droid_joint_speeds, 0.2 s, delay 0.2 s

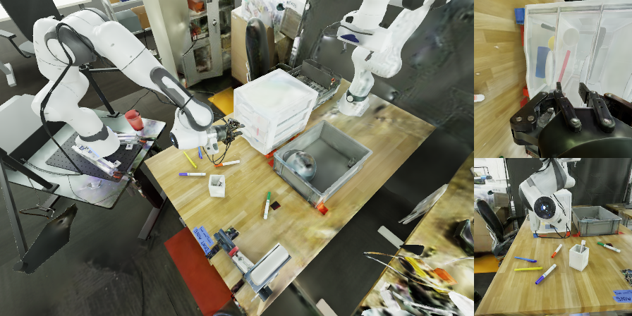R joints 11 31 -5 -116 121 132 -63, 693 195 190, 60 71 -36, 20 31 93, 34. Camera 861 -492 924, -16 57 -81, 97 26 0

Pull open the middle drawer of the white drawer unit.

[0.02, 0.10, 0.05, 0.14, 0.01, 0.05, 0.03, 0.59]
